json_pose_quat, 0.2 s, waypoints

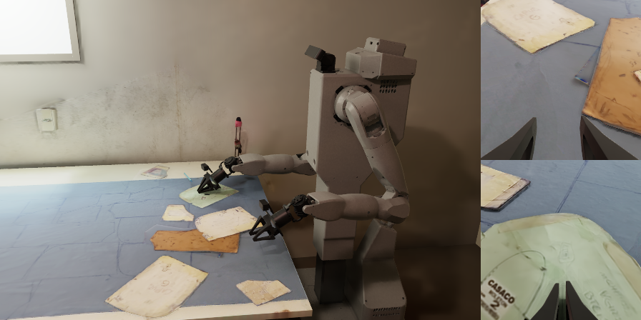R 643 -174 18, 81 29 -51, 34 -94 0, 6. L 452 411 89, 87 15 -46, 18 -98 1, 37. Base. Head 0 60. Camera 648 1763 884, -10 -93 -34, -99 11 0
{"right": {"position": [0.643, -0.174, 0.018], "rotation": [0.083, -0.857, -0.150, -0.485], "gripper": 0.006}, "left": {"position": [0.452, 0.411, 0.089], "rotation": [0.042, -0.852, -0.078, -0.516], "gripper": 0.037}, "base": [0.000, 0.000, 0.000], "head": [0.000, 1.048]}

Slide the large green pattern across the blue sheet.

{"right": {"position": [0.625, -0.177, 0.018], "rotation": [0.083, -0.859, -0.148, -0.484], "gripper": 0.007}, "left": {"position": [0.455, 0.459, 0.090], "rotation": [0.050, -0.858, -0.100, -0.501], "gripper": 0.017}, "base": [0.000, 0.000, -0.001], "head": [0.000, 1.051]}
